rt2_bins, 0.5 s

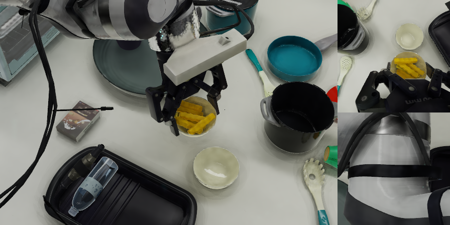R 587 -38 57, -21 -37 -90, -86 50 -1, 83. Camera 88 -243 833, 52 27 -81, 46 -89 0

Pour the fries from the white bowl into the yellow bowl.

0 112 135 128 137 124 163 44
